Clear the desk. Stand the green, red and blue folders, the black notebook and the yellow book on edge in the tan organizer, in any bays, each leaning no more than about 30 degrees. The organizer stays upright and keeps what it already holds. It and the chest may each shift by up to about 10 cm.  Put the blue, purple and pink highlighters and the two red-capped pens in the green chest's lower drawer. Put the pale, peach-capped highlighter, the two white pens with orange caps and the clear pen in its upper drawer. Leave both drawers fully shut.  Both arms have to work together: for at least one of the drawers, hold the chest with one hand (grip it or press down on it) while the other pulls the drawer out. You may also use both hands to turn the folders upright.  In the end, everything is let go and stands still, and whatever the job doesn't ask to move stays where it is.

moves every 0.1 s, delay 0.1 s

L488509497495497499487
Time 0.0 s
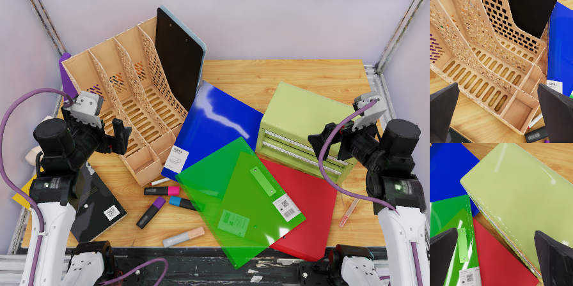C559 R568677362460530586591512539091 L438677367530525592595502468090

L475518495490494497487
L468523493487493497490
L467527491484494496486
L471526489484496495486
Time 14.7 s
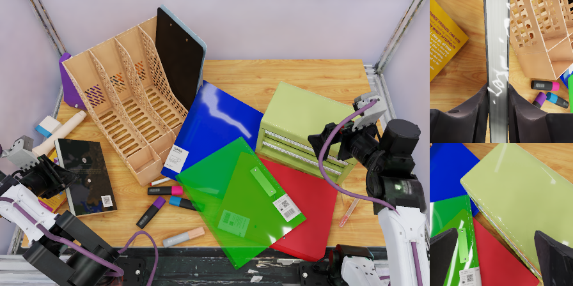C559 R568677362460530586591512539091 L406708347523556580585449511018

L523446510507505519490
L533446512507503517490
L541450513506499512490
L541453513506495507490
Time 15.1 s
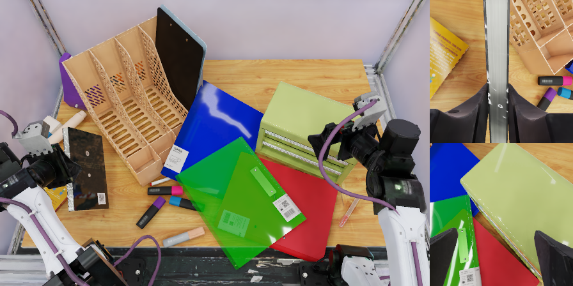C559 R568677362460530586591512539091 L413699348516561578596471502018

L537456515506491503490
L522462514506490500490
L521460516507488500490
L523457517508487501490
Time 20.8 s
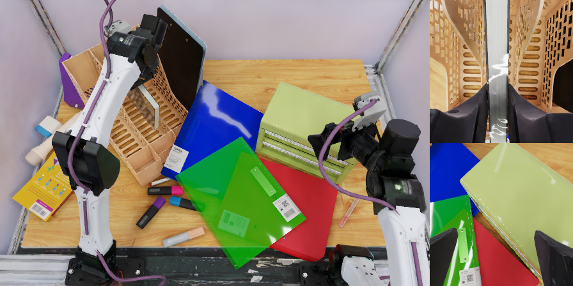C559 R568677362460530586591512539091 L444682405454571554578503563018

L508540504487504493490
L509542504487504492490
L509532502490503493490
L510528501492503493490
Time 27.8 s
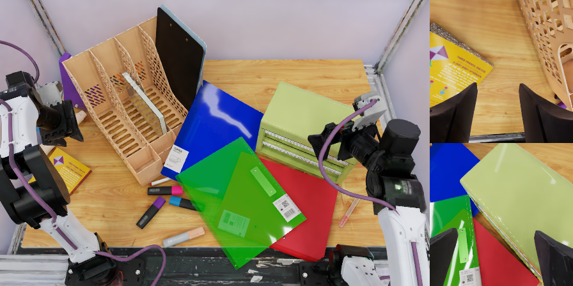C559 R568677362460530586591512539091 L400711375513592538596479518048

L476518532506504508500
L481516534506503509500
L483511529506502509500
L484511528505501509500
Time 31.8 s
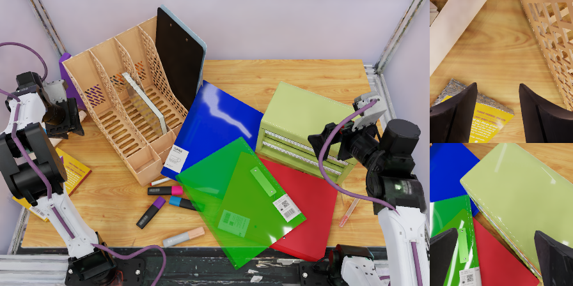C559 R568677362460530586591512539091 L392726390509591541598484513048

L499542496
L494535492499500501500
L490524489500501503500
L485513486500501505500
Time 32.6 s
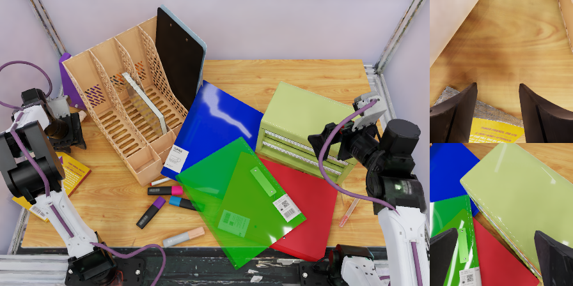C559 R568677362460530586591512539091 L390739385509592537598485513048

L478501470495501509500
L478500469494501509500
L479499471495500509500
L482499473495500508500
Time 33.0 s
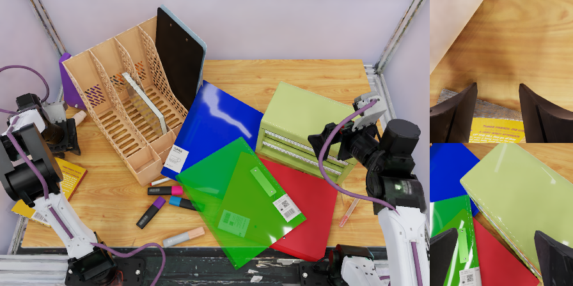C559 R568677362460530586591512539091 L386740380505594535599490512048

L488499477495500506500
L489499480496500505500
L489499480496500505500
L489499479496500505500
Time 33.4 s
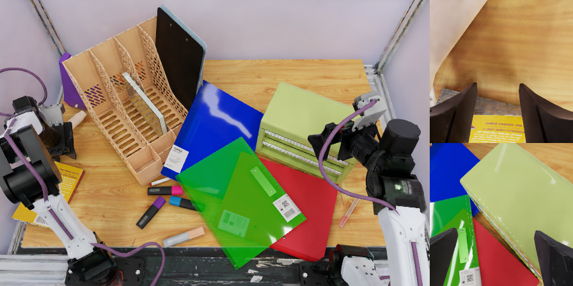C559 R568677362460530586591512539091 L383740377502594533599493512048

L488499477495500505500
L489499477495500505500
L491498480496500505500
L493498482496500504500
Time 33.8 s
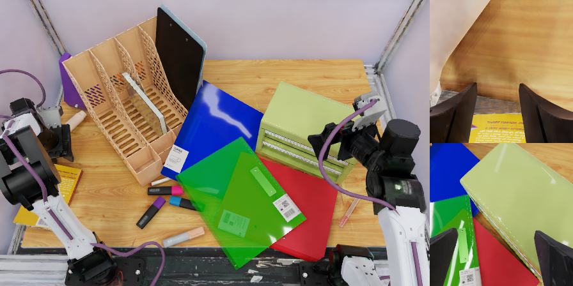C559 R568677362460530586591512539091 L381740375501595532599495512048

L495498484497500504500
L495498485497500503500
L495498485497500503500
L495498486497499503500
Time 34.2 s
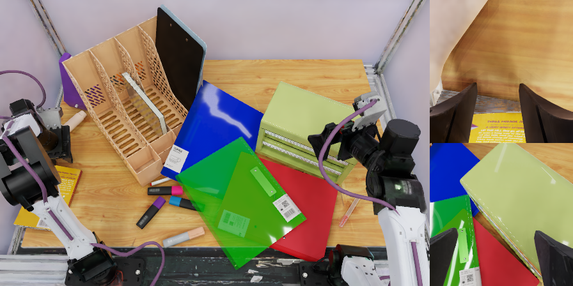C559 R568677362460530586591512539091 L381740374500595531599496511048

L496498488498499502500
L497498492
L499499496
hold
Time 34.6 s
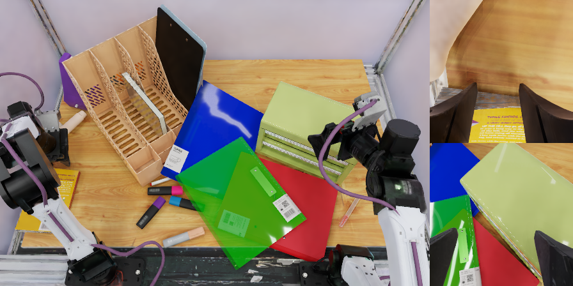C559 R568677362460530586591512539091 L380740371498596529599499512048

hold
hold
L502500492499502501500
L502500483498505502500
L502500476497506503500
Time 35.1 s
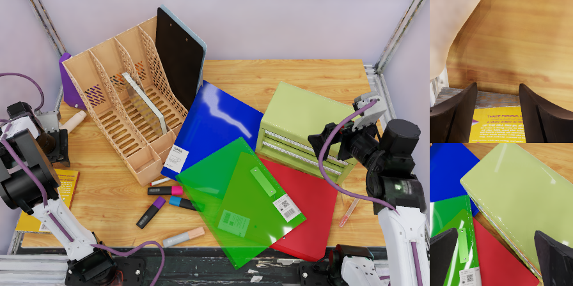C559 R568677362460530586591512539091 L380740370498596528599499511048

L500499474497507504500
L499499475497507505500
L500500475497508505500
L500500475497508505500
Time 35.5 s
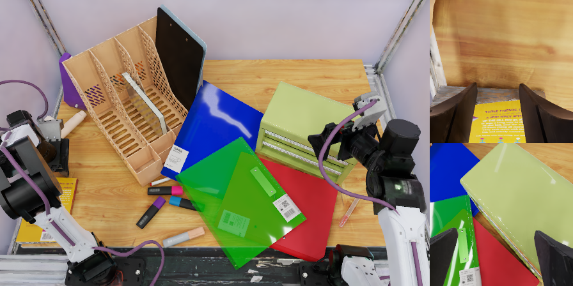C559 R568677362460530586591512539091 L381739361496597525600503505048

L499500475497508505500
L497500482498506504500
L496501489499505503500
L498489499499503502500
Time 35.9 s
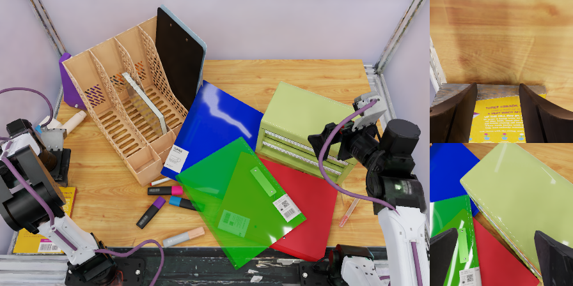C559 R568677362460530586591512539091 L382739354495597523600506499048

L500478503
L502462507
L502449512
L505458503504493499500
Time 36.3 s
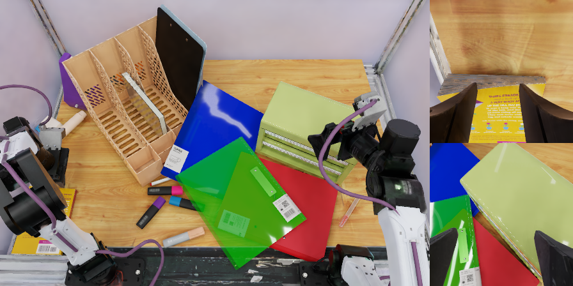C559 R568677362460530586591512539091 L382735352494598521600506497048

L509474491507485497500
L514491477508478494506
L515499473509475492506
L513501476510473492507
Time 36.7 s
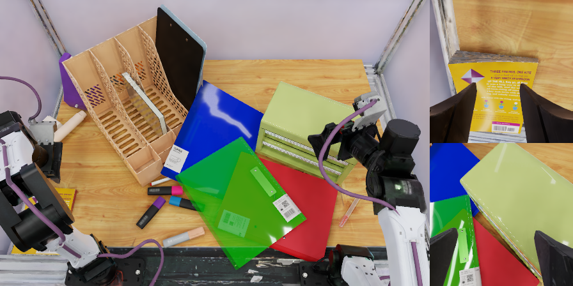C559 R568677362460530586591512539091 L383724350490596526599509505050

L511500482513473493500
L510499485514472493500
L508498486515472494500
L505498487516472494500
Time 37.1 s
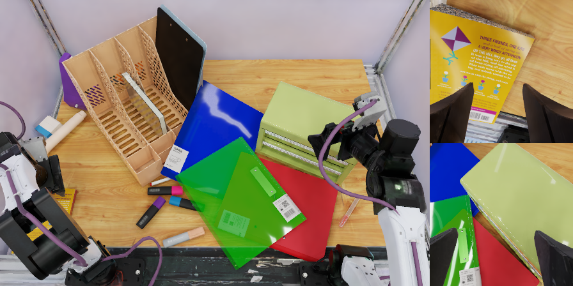C559 R568677362460530586591512539091 L388724337487595529594502535056

L505498487515473494500
L502498487515473494500
L500498487515474494500
L497499486515474493500
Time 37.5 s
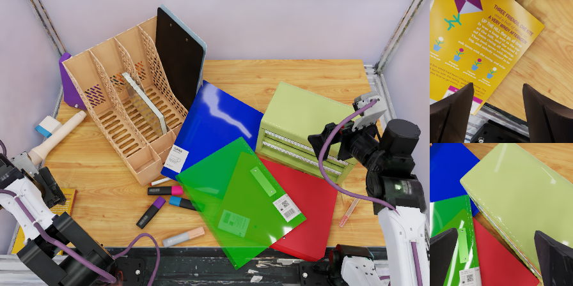C559 R568677362460530586591512539091 L390724329482592535583495556056

L495499486515475493500
L493499486515475493500
L492499486515476493500
L490499485515477493500
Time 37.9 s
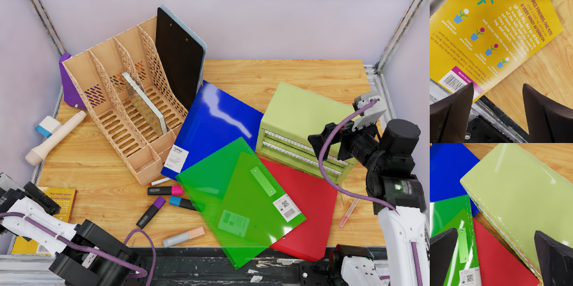C559 R568677362460530586591512539091 L388723320473588539560484578056

L488499485515477493500
L487499485515478493500
L487499486515478493500
L486499486516479494500
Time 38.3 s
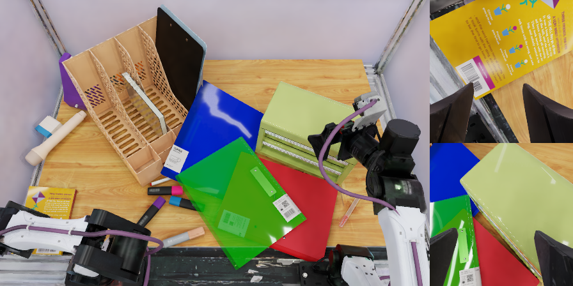C559 R568677362460530586591512539091 L385723312466585539539475589056

L485499485516479494500
L485500486516479495500
L485501489514482495500
L487500495513487497500
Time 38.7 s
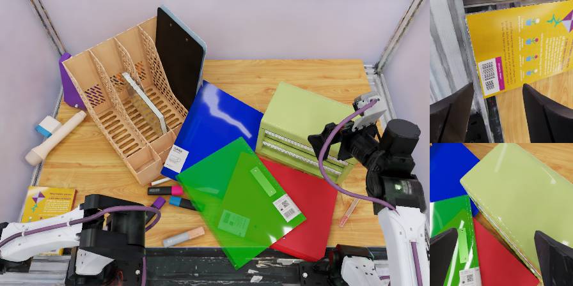C559 R568677362460530586591512539091 L381724303459583538511463592056

L488504501510493499500
L489507504508496500500
L490509506507499501500
L489508505506499501500
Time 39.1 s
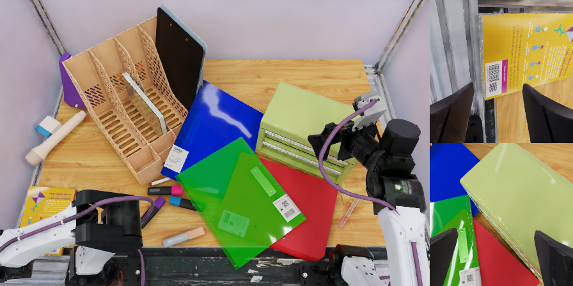C559 R568677362460530586591512539091 L381726301458582538501458591056

L488507504506499502500
L488507504505499503500
L489507504505499503500
L489505505505499502500
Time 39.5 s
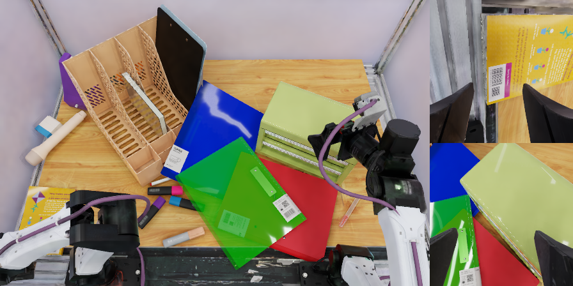C559 R568677362460530586591512539091 L380729301458582539499457590056

L489501505505499502500
L489499505505500502500
L491498505505500502500
L491499505505500502500
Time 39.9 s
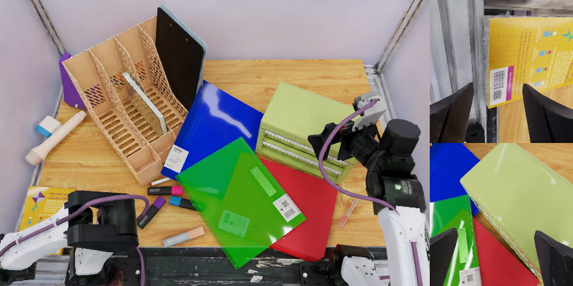C559 R568677362460530586591512539091 L380730301458582539499457590056

L492499505505500502500
L493499505504500501500
L495499503
L497498502
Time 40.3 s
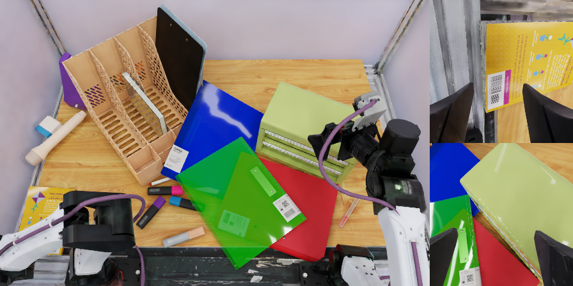C559 R568677362460530586591512539091 L378730302457580541499454589056

L498499501
hold
hold
hold
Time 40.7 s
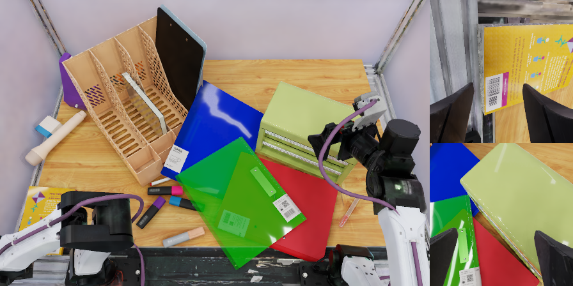C559 R568677362460530586591512539091 L378730302456579542499453588056

hold
L500508503499500501500
L500517506498500501500
L500523508
L500524508
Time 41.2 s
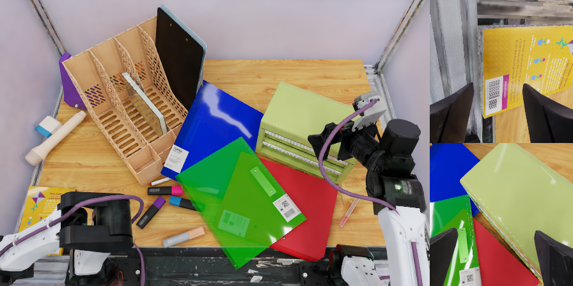C559 R568677362460530586591512539091 L378732303456579543500452588056

L496516502498499501500
L495513501499498502500
L495512501500498502500
L498511502
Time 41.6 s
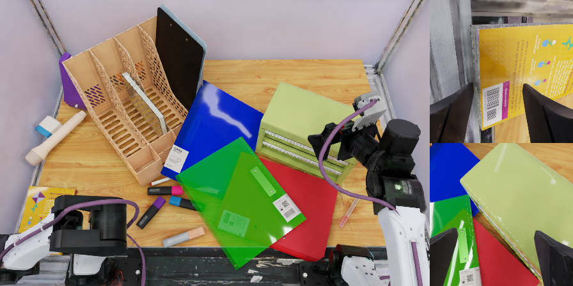C559 R568677362460530586591512539091 L378737306456579544500452587056

L499510503505499501500
L502511505510500499500
L505512505510500498500
L509512507514500497500
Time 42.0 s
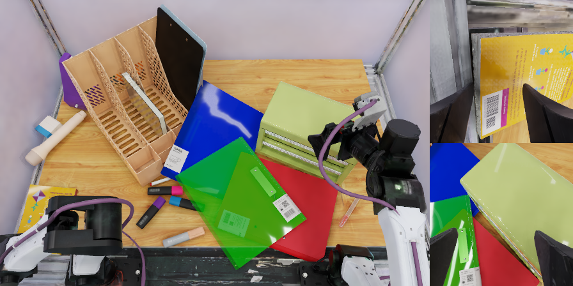C559 R568677362460530586591512539091 L375737307453574548501446584056

L511510507516501497500
L507504505518500499500
L504501505519501500500
L505501505513502501500
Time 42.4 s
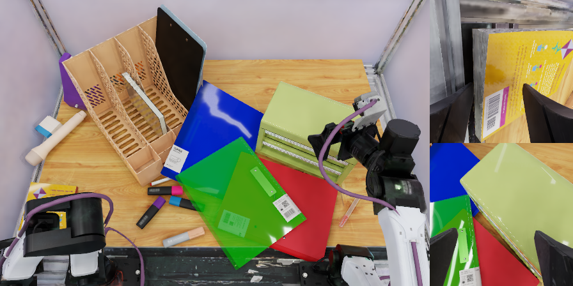C559 R568677362460530586591512539091 L377739309455565561497431572056

L504502504507503502500
L504502502502503502500
L504502501500503502500
L504502501
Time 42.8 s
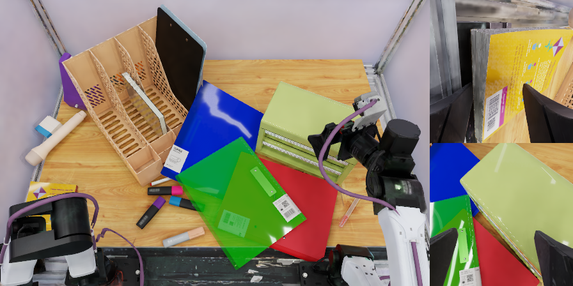C559 R568677362460530586591512539091 L377739310455559567497424566056

L504502501
L504502500
L503502500
L502502500
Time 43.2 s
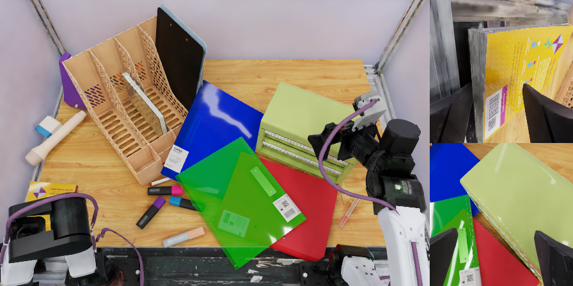C559 R568677362460530586591512539091 L377739310455559568500424565056

L502502500
L502502499
L502502499
L502502499
L502502499
L502502499
L502502500
L502502499
L501502499
L501502500
L502502500
L501502500
L501502500
L501502500
L501494497507499499500
L501487495515499499500
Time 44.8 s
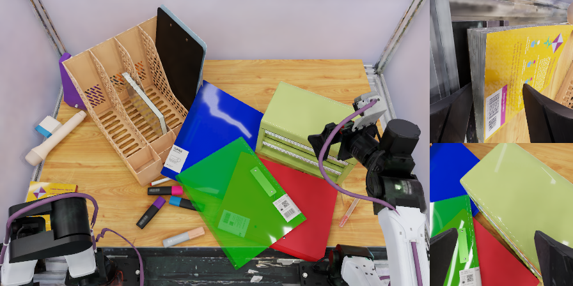C559 R568677362460530586591512539091 L377738310455558568501424565056

L501478495521500499495
L497470496522501501495
L494461501519503504487
L491450506520503507490
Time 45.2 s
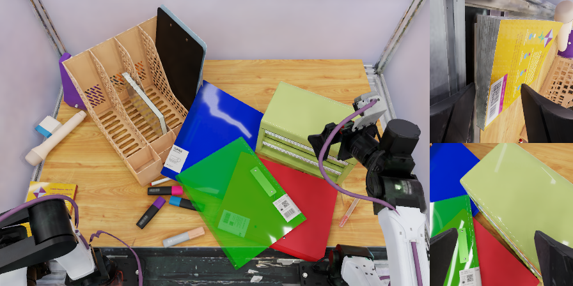C559 R568677362460530586591512539091 L380737308456551574493416554051

L491447510519502508460
L491448511519501507460
L491455509515500507468
L489463506512500507482
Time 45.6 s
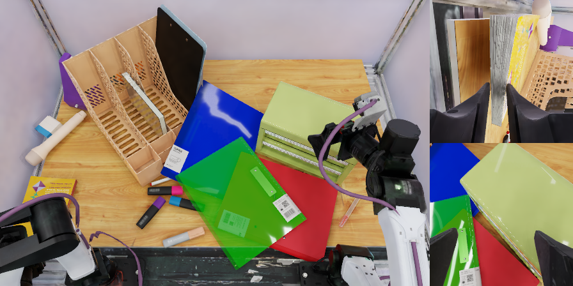C559 R568677362460530586591512539091 L380730309457544579494411546019

L488468505511500507483
L488469505511500507483
L487465506508500507490
L487461507505500507490
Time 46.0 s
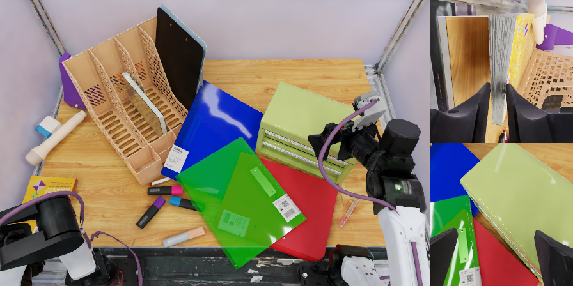C559 R568677362460530586591512539091 L381728310457543580494411545019

L486451511497500507490
L487445514490500506490
L489443517485500503490
L491443517483498501490
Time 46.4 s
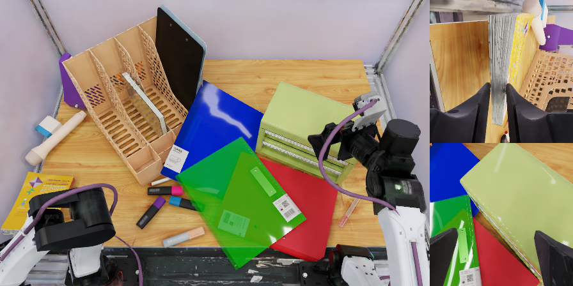C559 R568677362460530586591512539091 L379719312455548575502416555019

L493448518482496497490
L494452519480495496490
L494454521479494497490
L493454521478493499490
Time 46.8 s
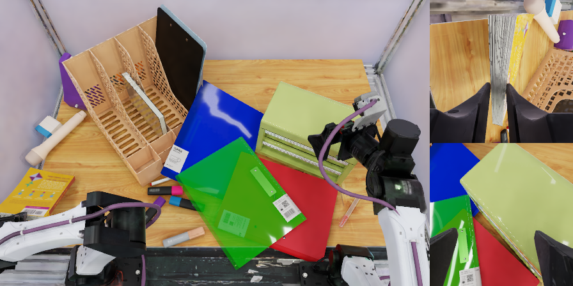C559 R568677362460530586591512539091 L379707318459566563505432573019

L492456520479493502490
L491457519479493505490
L493462519482496508490
L495464519484499512490
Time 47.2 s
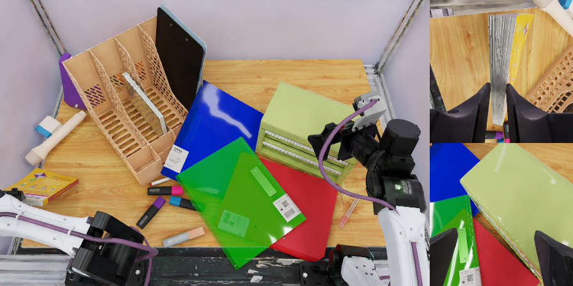C559 R568677362460530586591512539091 L381698324461580545508454589019

L498465520488503516490
L499465522490507518490
L499464524492509520490
L498463526493511521490
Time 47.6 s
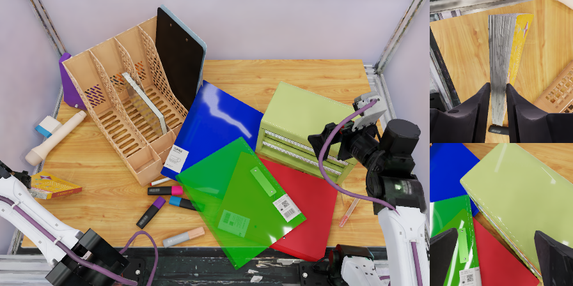C559 R568677362460530586591512539091 L385694329458585533522474594019

L498463527494511521490
L499462528494512521490
L505459528496513521490
L511457528499514520490
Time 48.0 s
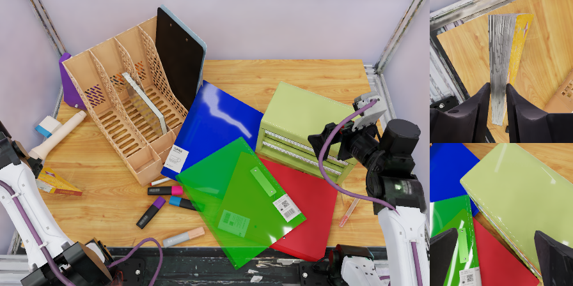C559 R568677362460530586591512539091 L389690335452583529541492591019

L519454525504513517490
L524453523507511515490
L525455520509509512490
L528456519511508510490
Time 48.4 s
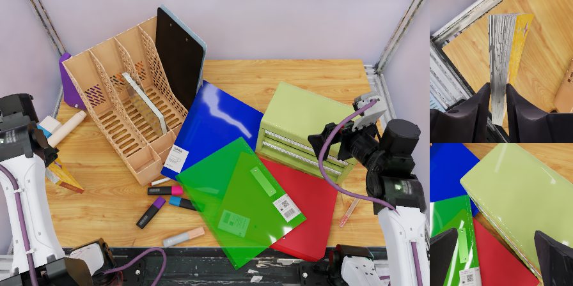C559 R568677362460530586591512539091 L397683341449579534560504580018

L529457519513506507490
L532457519514506506490
L523463517514503504490
L523464517514503503490
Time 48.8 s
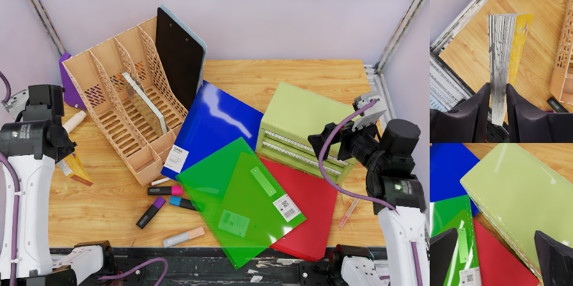C559 R568677362460530586591512539091 L407676343449575542570507571018

L526463518514503503490
L532458520515505504490
L527463520515504502490
L525465521515503500490
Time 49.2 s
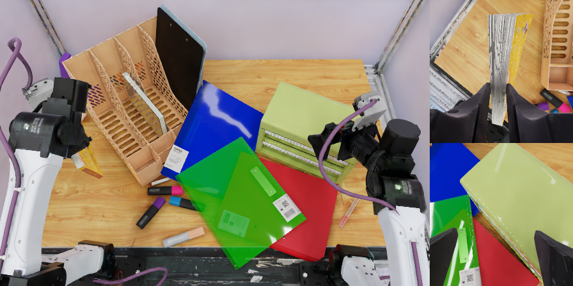C559 R568677362460530586591512539091 L418670347453572551579509560018

L523467522513504499490
L528466525513506499490
L525469524513505498490
L520473522512504497490
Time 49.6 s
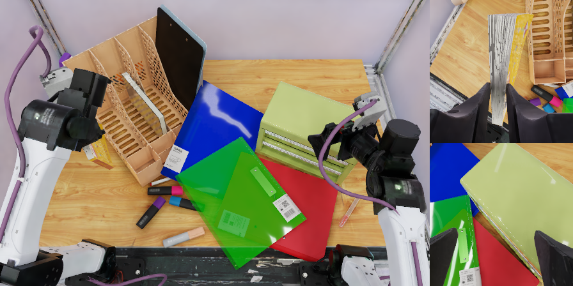C559 R568677362460530586591512539091 L426666351457571557585509552018

L516475521512503497490
L516474521512504497490
L516475521512504496490
L516475521512504496490
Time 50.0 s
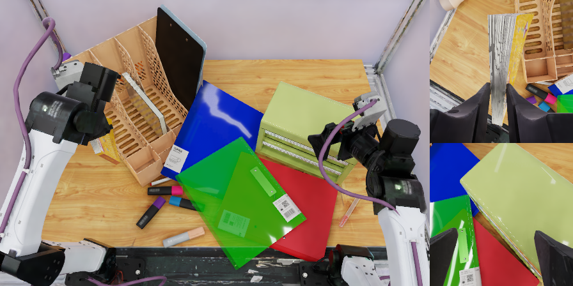C559 R568677362460530586591512539091 L429665354460570558587509549018

L516476521512504495490
L517476521512504494490
L518476521512504494490
L518475521512504493490
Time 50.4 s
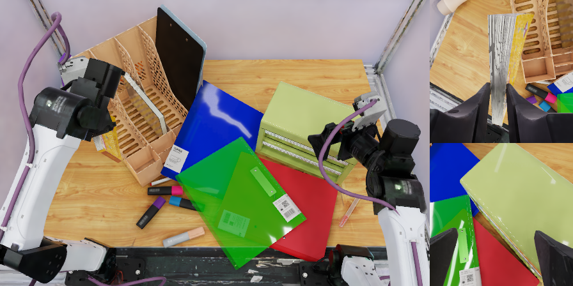C559 R568677362460530586591512539091 L431664356461571559589511544018

L518476520513504493490
L515477518513503493490
L514478516513502493490
L512478515513501493490
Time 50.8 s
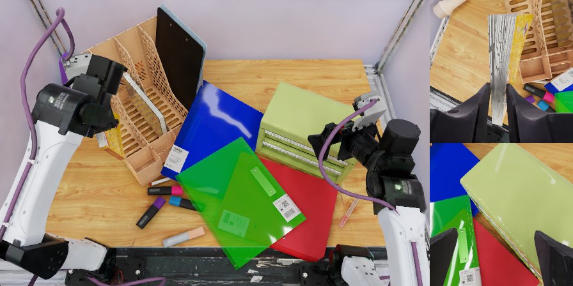C559 R568677362460530586591512539091 L433664358463571560590511542018

L512478514513501493490
L512478514513500493490
L512478514513500493490
L510479513512500493490
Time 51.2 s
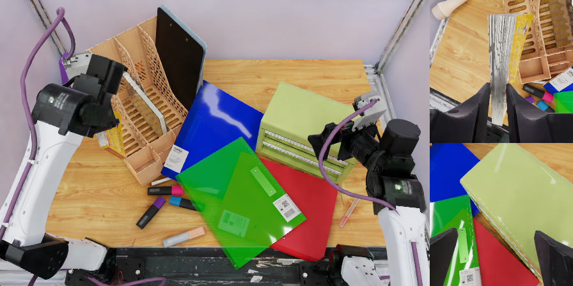C559 R568677362460530586591512539091 L434663358464570562591510541018

L507484511509499494490
L504491507506499496490
L502497504503499498490
hold
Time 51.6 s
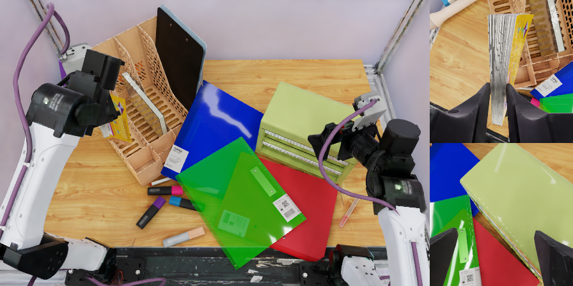C559 R568677362460530586591512539091 L436658361468566568591502541018

hold
L499502499
L499502498
L499502498
